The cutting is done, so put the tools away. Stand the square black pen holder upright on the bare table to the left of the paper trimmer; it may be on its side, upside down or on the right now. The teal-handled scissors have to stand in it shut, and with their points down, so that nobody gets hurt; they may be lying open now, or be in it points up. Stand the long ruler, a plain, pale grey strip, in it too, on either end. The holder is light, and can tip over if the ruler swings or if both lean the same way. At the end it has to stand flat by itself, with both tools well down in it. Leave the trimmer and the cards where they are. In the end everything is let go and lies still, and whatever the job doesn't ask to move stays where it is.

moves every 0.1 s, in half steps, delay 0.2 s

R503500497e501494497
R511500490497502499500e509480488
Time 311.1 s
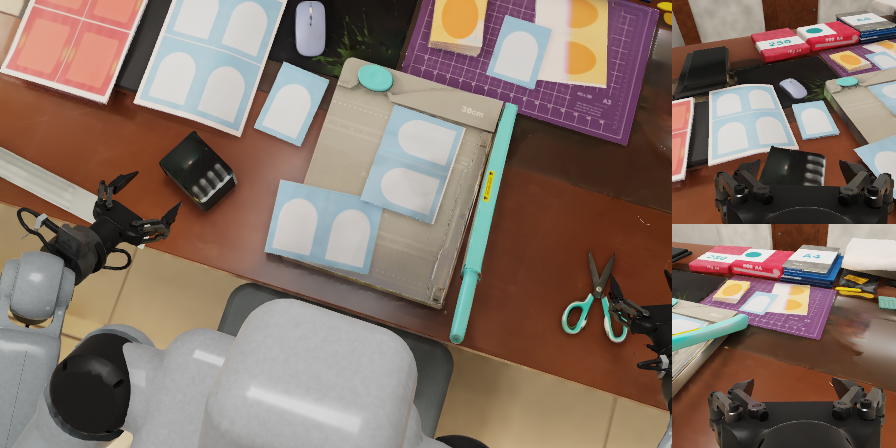C577 R620851312494560580600499508090e575808173 L429845346543558569583503445090e379803209

R522502479494506496500e515458477
R530502472491508493500e525434470
R530504470488506491500e533414469
R530506470488506490500e542400474
R524510472486506490500e547388483
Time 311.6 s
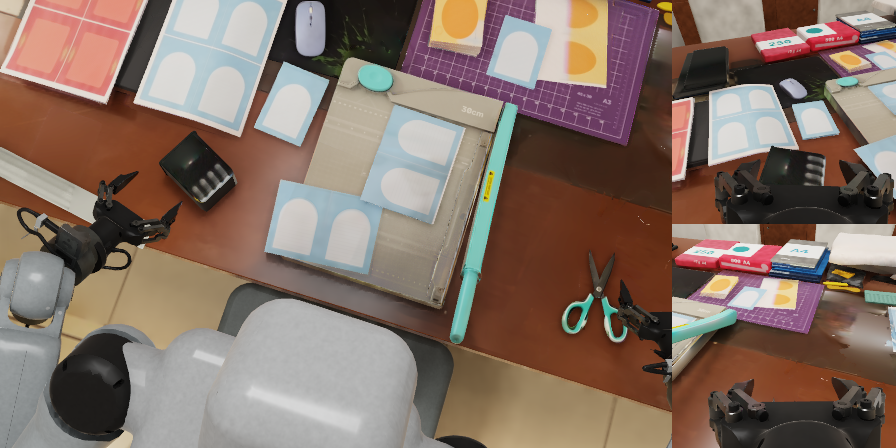C577 R625851308499563578600497503090e578799169 L429845346543558569583503445090e379803209

R515520477483506493500e554382497
R505530485482506496500e560382514
R490542491480506499500e562388531
R476556492480506503500e563398545
R465570491479506506500e562414559
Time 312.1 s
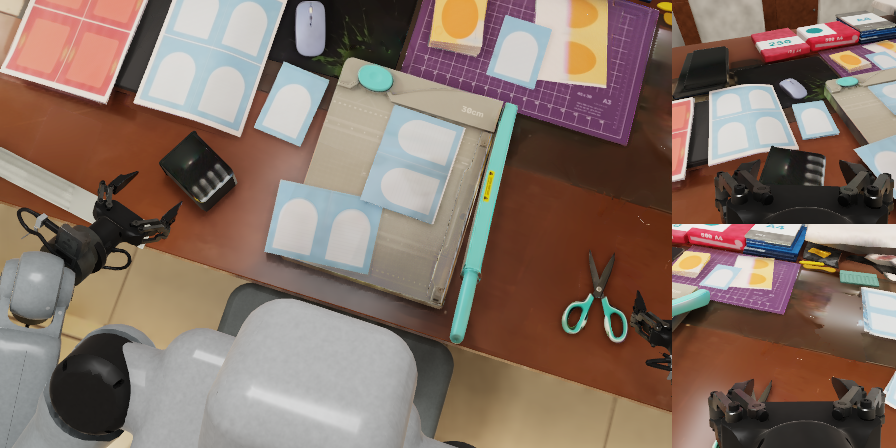C577 R631854304510571570599491495090e590773168 L429845346543558569583503445090e379803209

R457582486477508506500e559432568
R446586479476508509500e553450570
R437588474478508510500e546466568
R442582470480508509500e537480561
R444574467480506509500e529492551
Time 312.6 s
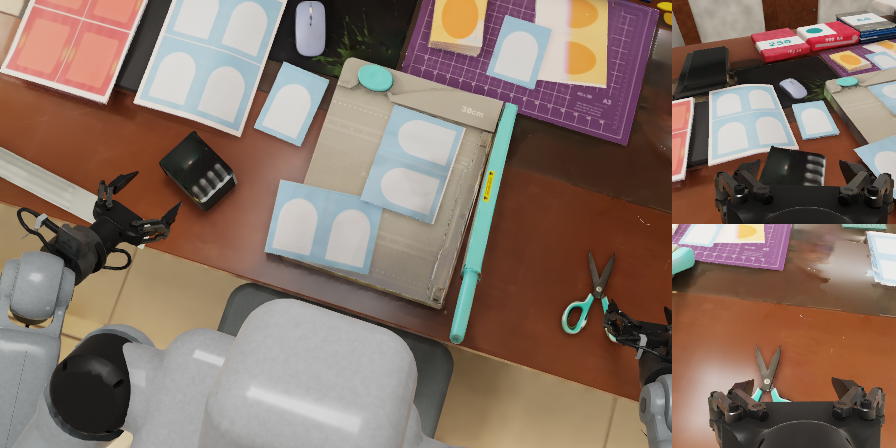C577 R624871300513582556599495486090e603755181 L429845346543558569583503445090e379803209

R456554473486504507500e521498539
R471532485493502505500e513498523
R487514492e505500509
R495504498
hold
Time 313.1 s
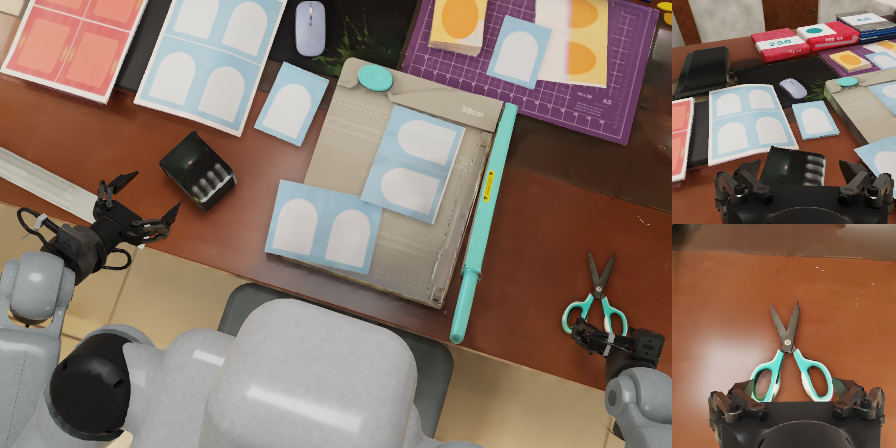C577 R615884294510589545598498481090e609753191 L429845346543558569583503445090e379803209

hold
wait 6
R499504504500500500481
R501508508500500500481
R503512509500498500487
R506510506
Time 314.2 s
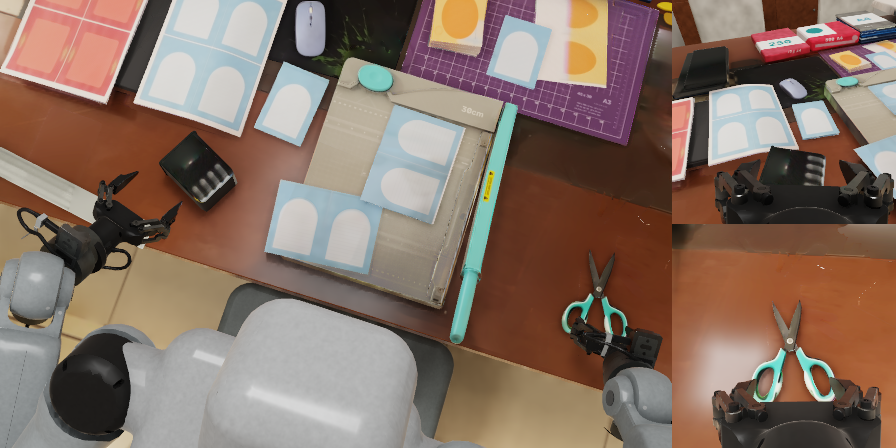C577 R614885294510589545598498481079e610753192 L429845346543558569583503445090e379803209

R505510507
R503512508
R503514508
R504512505
R504514501
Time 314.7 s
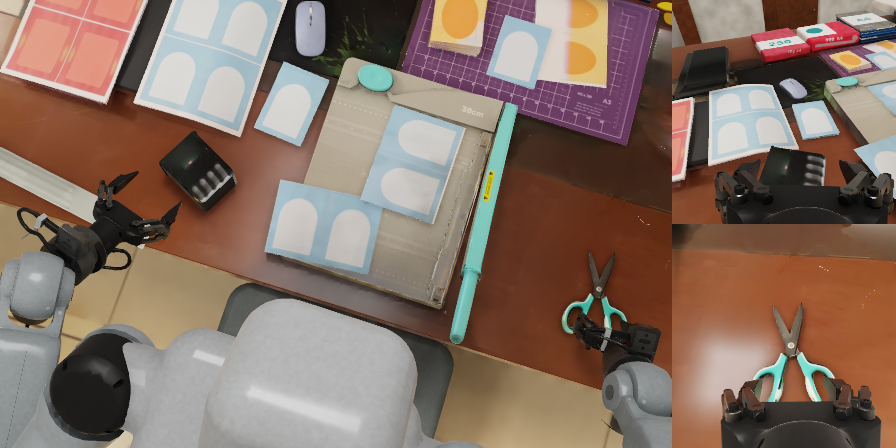C577 R615887297510588546598498482072e611755195 L429845346543558569583503445090e379803209

R503516497
R502516493
R502516495
R502518495
R502518495
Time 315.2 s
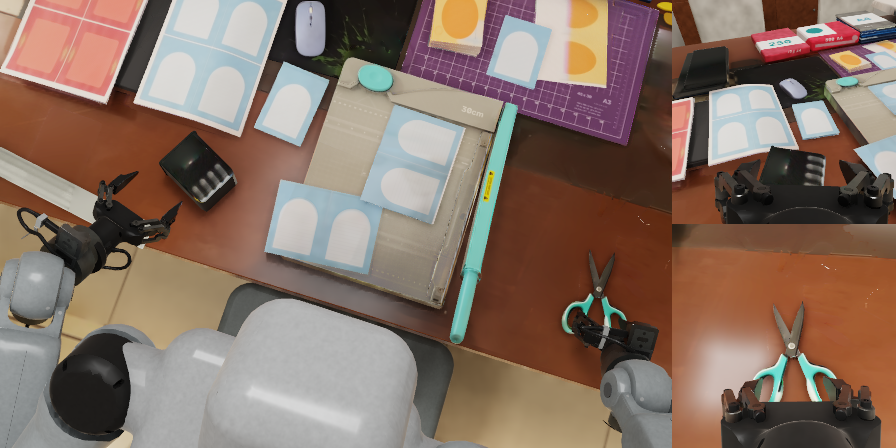C577 R615889298510588546598498482072e612756197 L429845346543558569583503445090e379803209

R502518493
R502518495
R502516495
R502514495
R502514495
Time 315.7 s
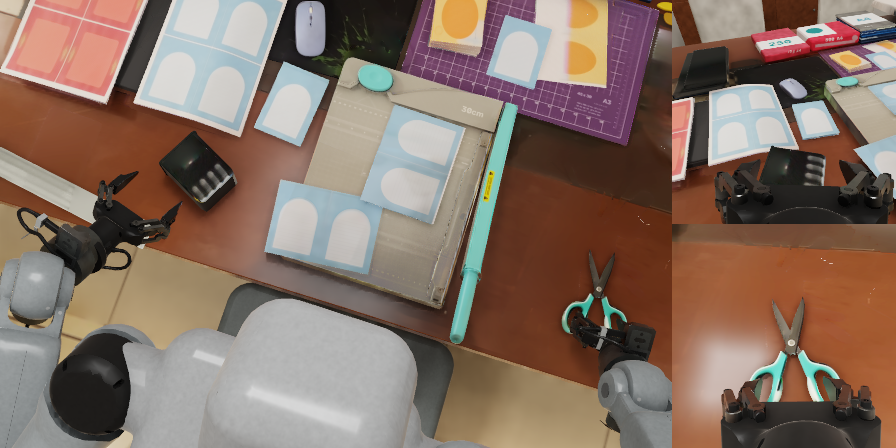C577 R615893298510588546598498482072e613757200 L429845346543558569583503445090e379803209

R502516495
R502516495
R502516495
R502514493
R502514493
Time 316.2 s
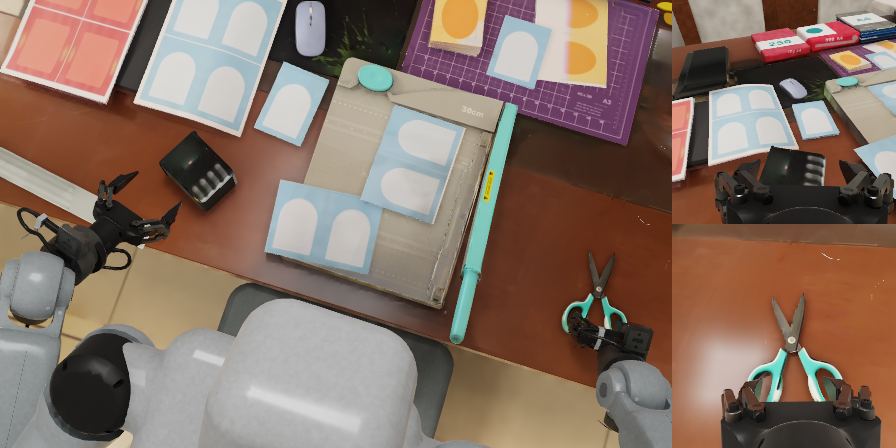C577 R615895298510588546598499482072e614758202 L429845346543558569583503445090e379803209

R502514495
R502516495
R502516495
R502512493
R502508493
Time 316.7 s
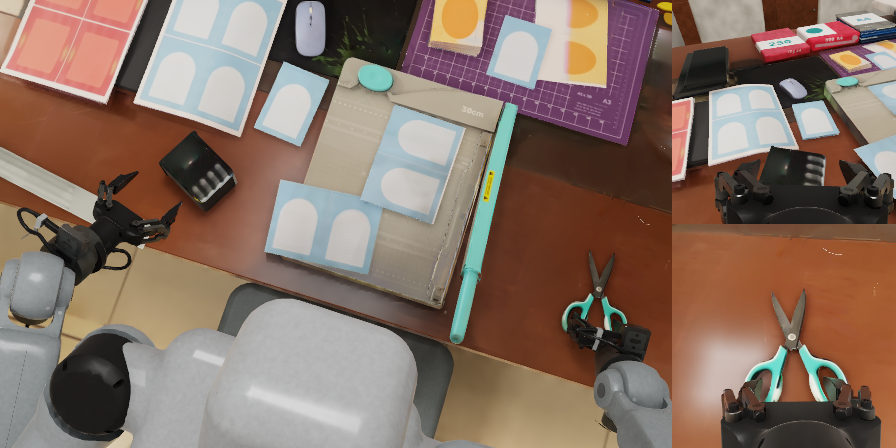C577 R615898298510588546598499482072e614759204 L429845346543558569583503445090e379803209

R500500500500500500500
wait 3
R501500497500500500490
R499500498500500500490
R499500498500500500482
R499500498498500501487
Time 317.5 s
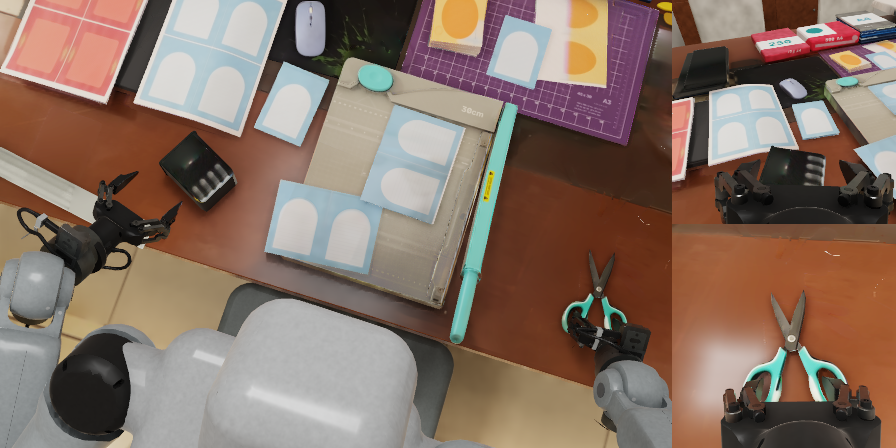C577 R615898299510588547598498482066e615759204 L429845346543558569583503445090e379803209

R499500496498500501481
R499502496500500500487
R499502496500500500481
R499502496498500501487
R499500496498500501482
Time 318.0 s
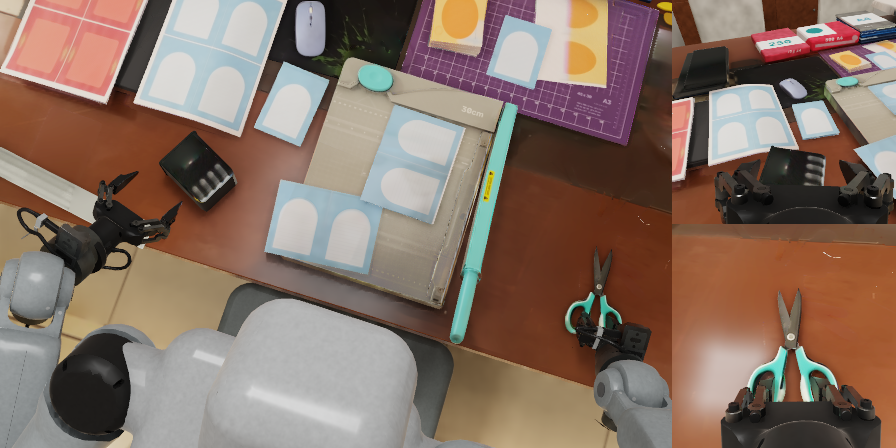C577 R615897299510588547598498482040e614759204 L429845346543558569583503445090e379803209

R499500498500500500488
R499500498500500500472
R500500500500500500477
R500498500500500500478
R500498500500500500478
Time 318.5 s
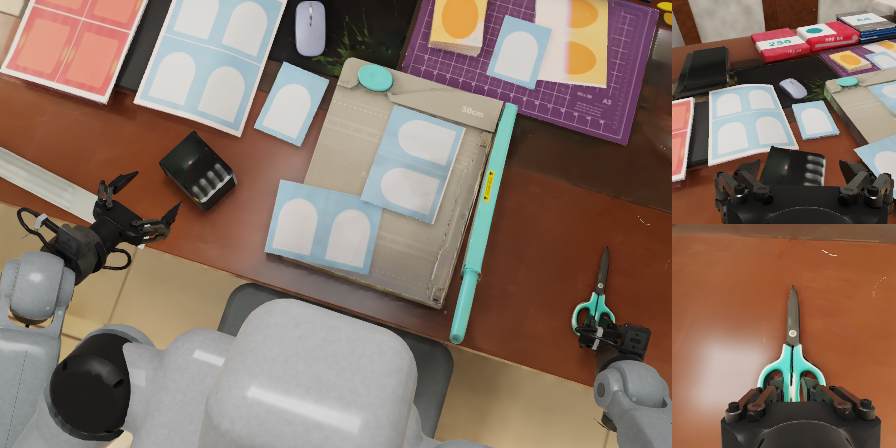C577 R615898298510588546598498482022e614759204 L429845346543558569583503445090e378803209

R500500500500500500478
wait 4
R501492502 L501502504501506502500
R501484502 L502502510499512503500
R501468502 L500506517498522505500
R503454508 L500506523498526507500e421468569
R503438509 L498508529499530509500e413458582
R503426509 L497512527500534511500
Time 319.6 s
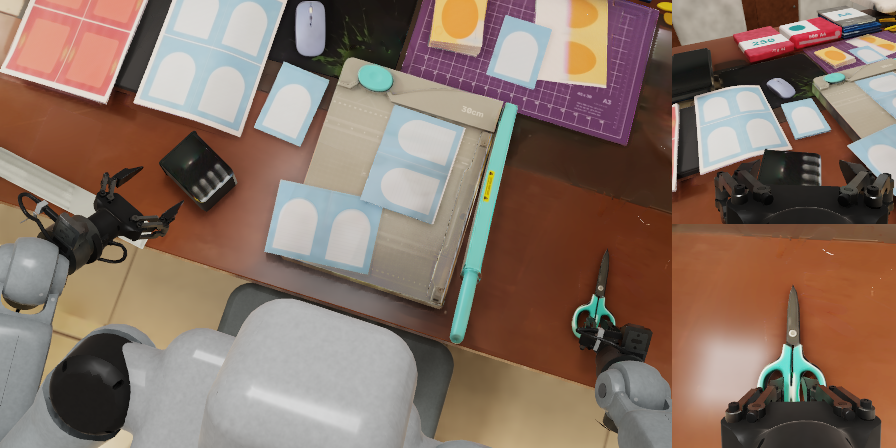C577 R615895297510589545598498482022e613757201 L430846347550560563576504435090e371801216

R504424511 L496512529499536509500
R506428511 L494512532497536510500
R505442509 L494512532498534511500
R505454509 L498512530499534509500
R503474508 L498512530499536509500e463454603
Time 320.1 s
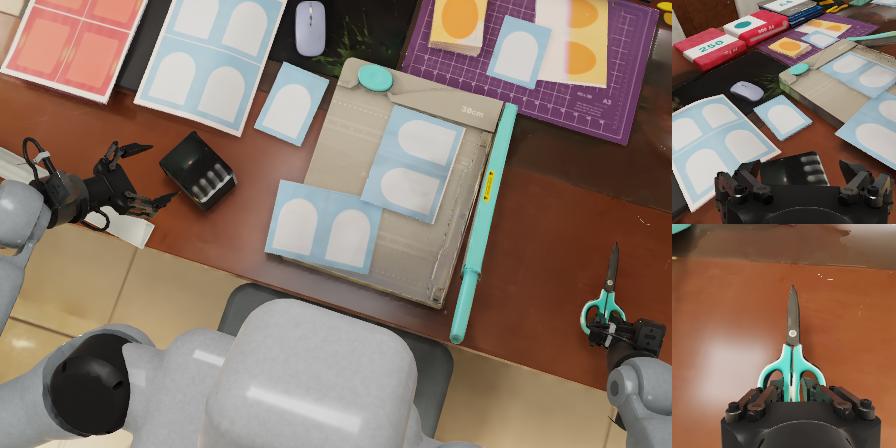C577 R615880297510589545598498482022e609753191 L430848353562565544551509414090e354792240

R501486508 L496512531497536510500e469446609
R499494504 L496512531497534510500
R501494504 L496512531497534510500
R502494506 L496512531498536511500
R500496506 L494512532498536511500
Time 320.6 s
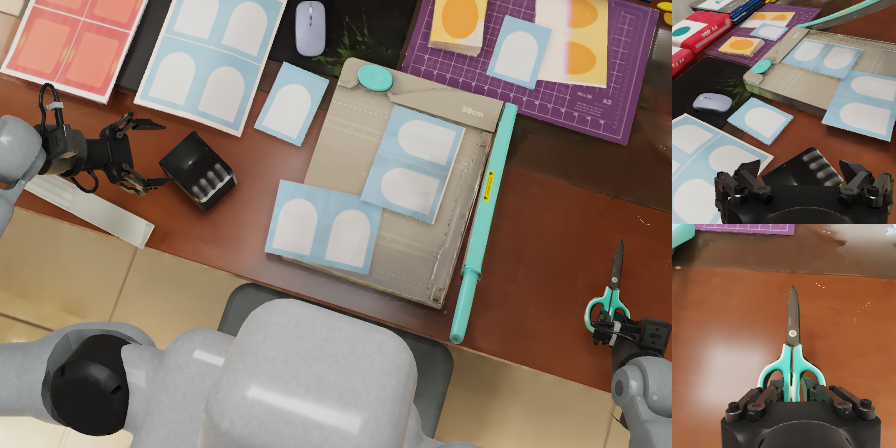C577 R615876297510588546598498482022e608753188 L431850359568570521519511402090e346779267

R499496504 L494516530498534511500
L492522531498534511500
L490530531498534511489
L488542532498534513489
L490550531497534514479
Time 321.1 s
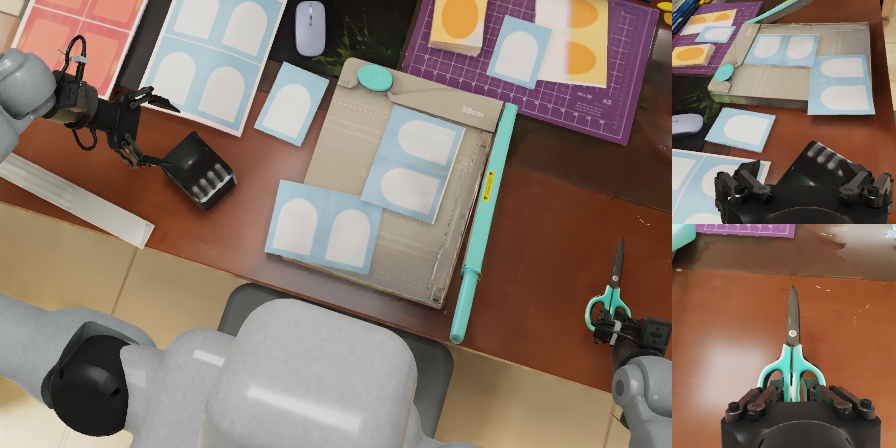C577 R615875298510588546598498482022e608752188 L432852366566575498485510402088e351754299

L494550536498536511485
Re503490508 L495550538498536511478
Re503490508 L492552537498534511485
R498506494 L496552536499532509478
R499504496 L496548529501526508485e552548545
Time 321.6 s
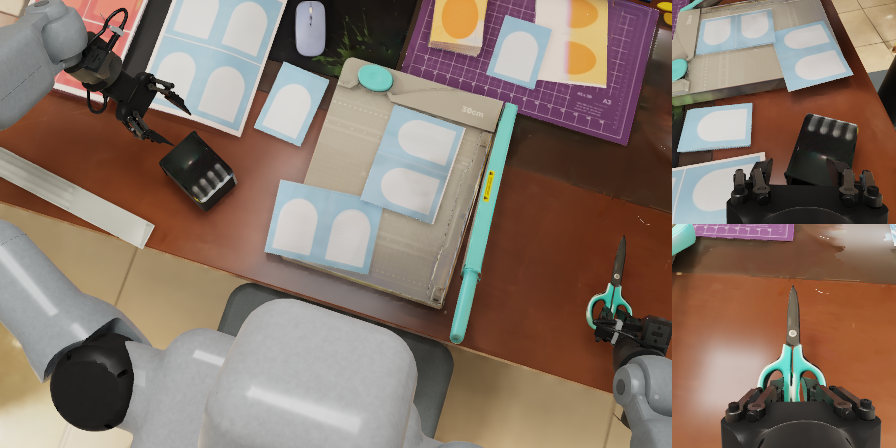C577 R615874299510588547598498482022e608752188 L430864373554581476452505412059e372745327

L494534519500516506490e525544523
L498526513501510502500
L500526511501512502500
L500526506499510503500
L500520506499508503500e506532506
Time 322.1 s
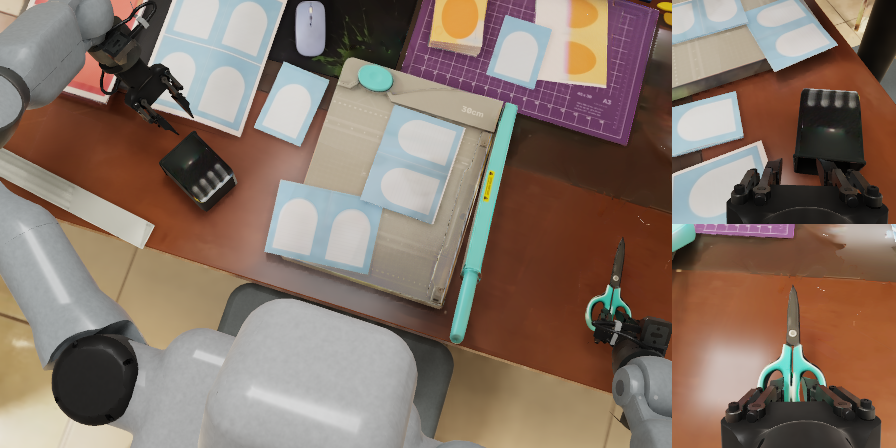C577 R615875298510588546598498482022e608751189 L429872378545583467437503422040e383752337

L498514505e495530498
L502510506500502500500
L497512503
L498514501501504502500
L500514500e497520497
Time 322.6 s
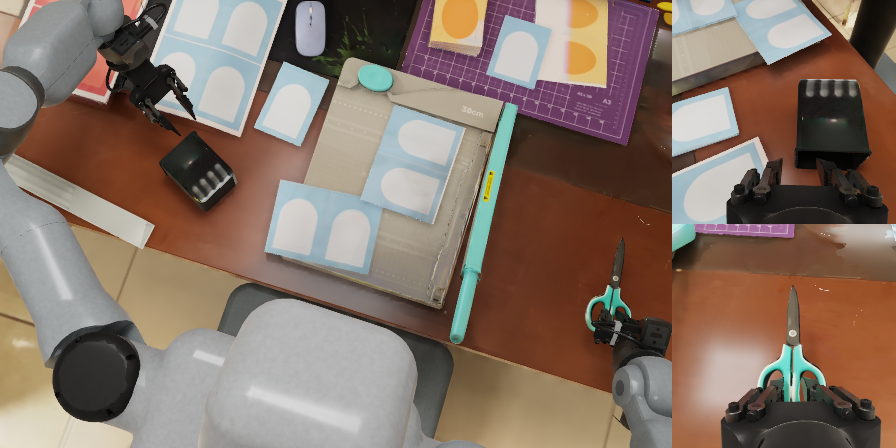C577 R615875298510588546598498482022e608751189 L429877379541583463433501426040e386759339

L501512502500504500500e495520498
L501506502
hold
hold
hold
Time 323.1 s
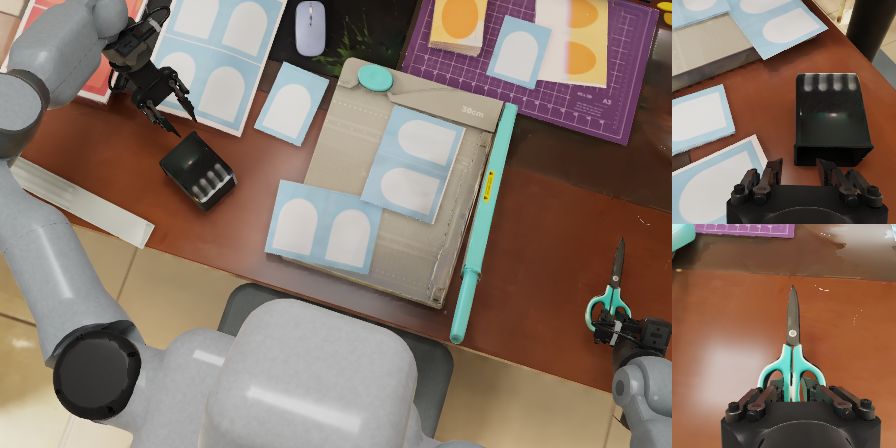C577 R615875298510588546598498482022e608751189 L429880379540584462430500428040e386762339

hold
L503508497
L508516493
L514528486
L515532484
L512524485
L509518488e494514496
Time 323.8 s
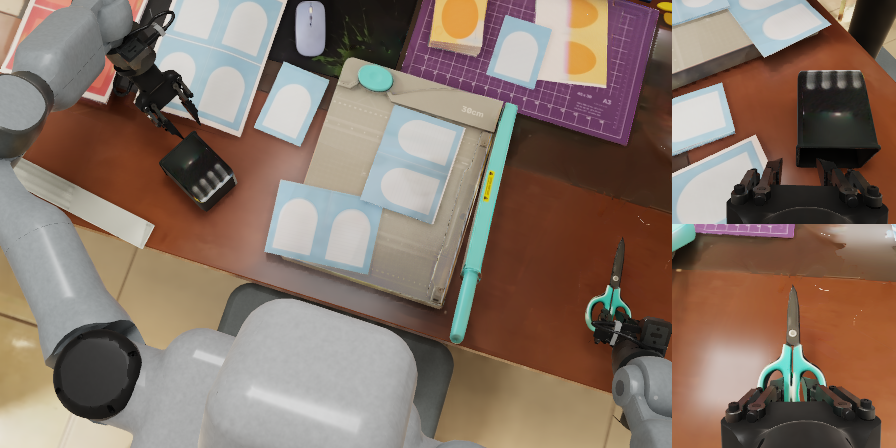C577 R615875298510588546598498482022e608751189 L430882378540584463430501428040e387763339

L507518491e494514496
L511518490
L508516493
L507510495
L505510496
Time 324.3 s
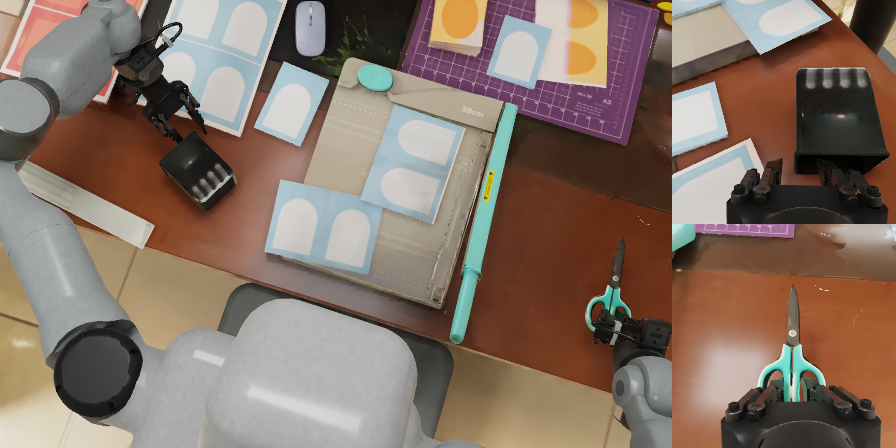C577 R615875298510588546598498482022e608751189 L432888376539584462430500428040e388767339

L507510495
L506512494
L506510494
L505506496
L503502497
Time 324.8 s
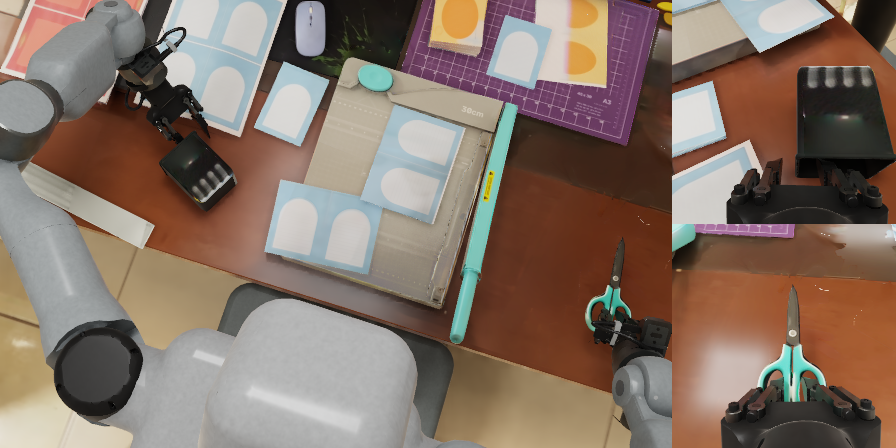C577 R615875298510588546598498482022e608751189 L433890375539584462430501428040e388768340

L502502499500500500460
L502502499500498500460
L502502499500498500472
L500500500500500500492
hold
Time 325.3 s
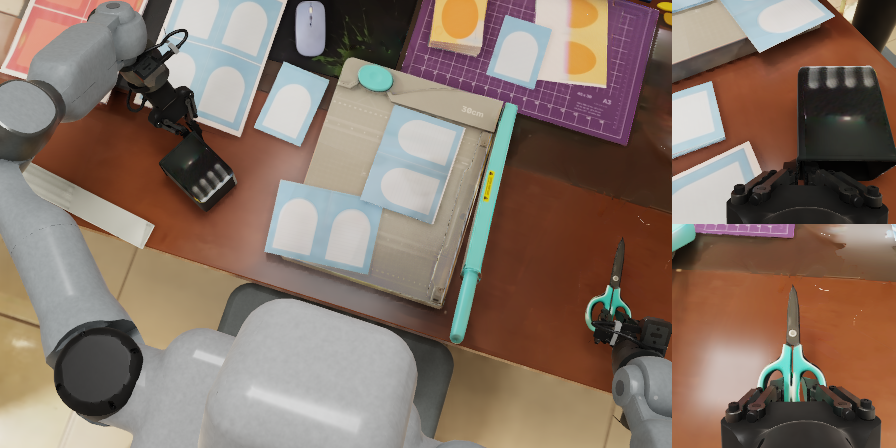C577 R615875298510588546598498482022e608751189 L434891374539584462430501428006e388768340

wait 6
R496490508501494497490 L499488498503500501497
R494478513502488493490 L500476500504502501497
R488462521504482488490 L504460501508506499497
R486450526505478485490 L506452500513508500497
R482440532506472481490 L513450495518514498497
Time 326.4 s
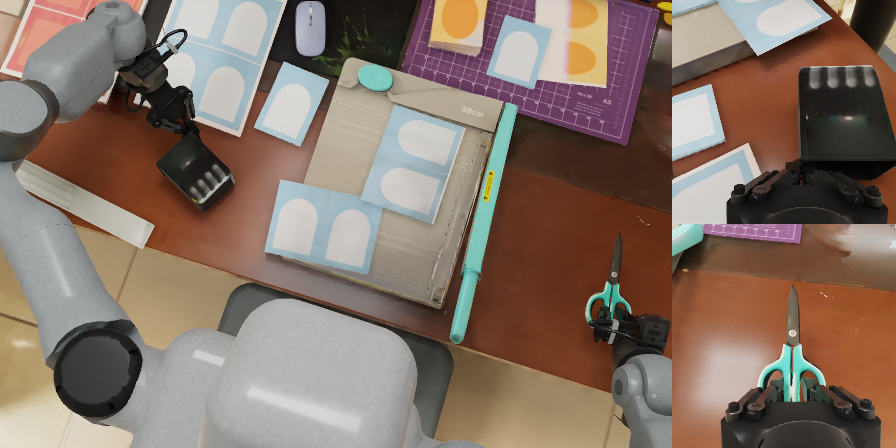C577 R614872300510587547599495488022e608751188 L433888374538585464429502429004e386765338

R483434536505470479490 L517454489523518498497
R481432537506468481490 L522462486526520497497
R485430540508468480490 L524466483529522498497
R493458522504482488490 L518480485516514498497
R491458522504482488490e498484501 L522478486518514496497e468498471
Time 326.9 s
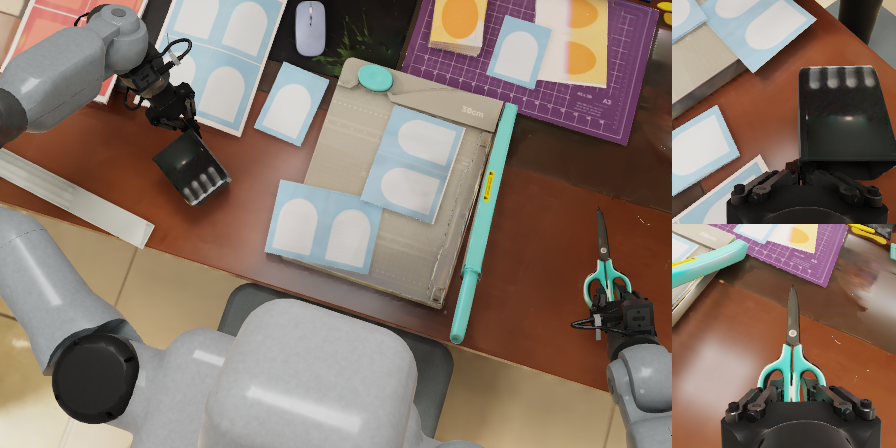C577 R610860307511584553597480511022e606750186 L435879374534590475421513440004e376756332

R487446528504474482490e498480501 L516478490527520499497e459498462
R488462519504482488490 L520478491518512498497
R487464517502482489490 L526476489518514498497
R485452524504474482490 L519474493527520499497
R475442537507470478490 L526470484530524495497
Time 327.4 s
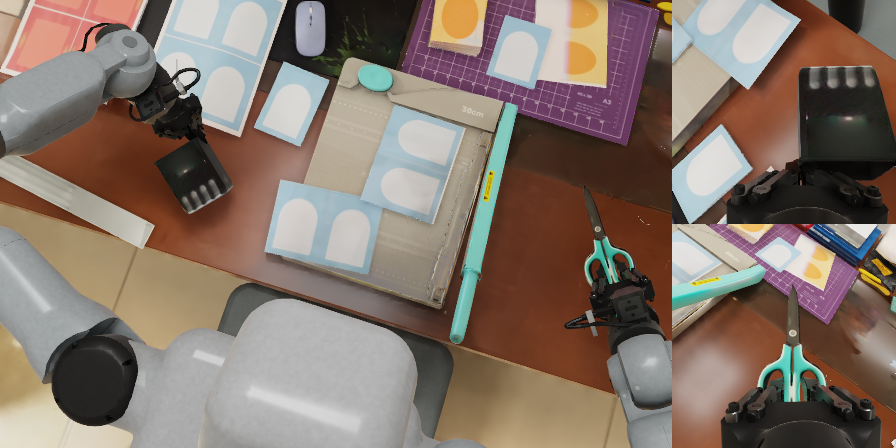C577 R607847315510580559590467529022e605747185 L437875372531594489413524457004e367754324

R469450537505470479490 L528468484531524497497
R458464536505470477490 L526468484531522497497
R450474539505470477490e516500526 L528468484531522497497
R437484538503468480490e519504534 L524472483531522497497
R435490538503468478490 L525476480531524497497
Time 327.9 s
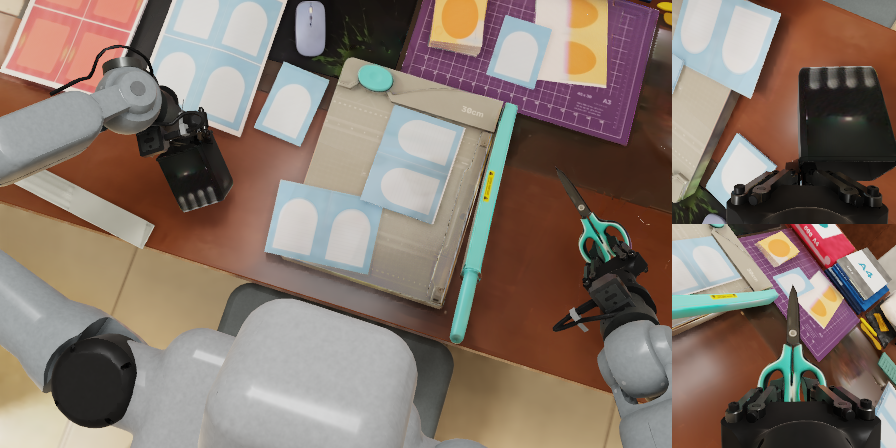C577 R600835323510575565571449548022e606748187 L441869370531595509407532483004e359754314

R433492539505470477490 L523484481531524497497
R431488540505470479490 L524488483529524498497
R433488537503468480490 L521496482529522498497
R436488540505470477490 L521500482531522497497
R436488542505470477490 L520504478529522498497
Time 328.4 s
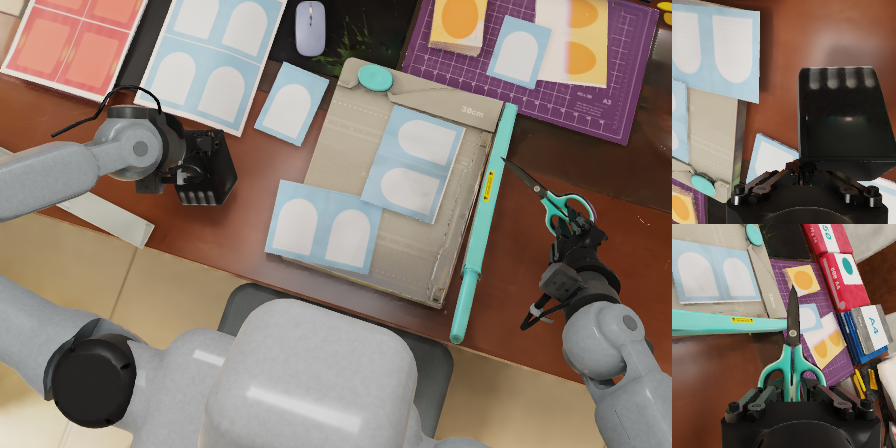C577 R586832333507571570543435562022e611752196 L446864369536589529407534513004e353757305

R429488540505468479490 L518502479529522498497
R434484541505470479490 L519502481530522500497
R433486539505470479490 L519504481528522501497
R432484542507470478490 L519502481529522498497
R429484538507468478490 L515504482529522498497
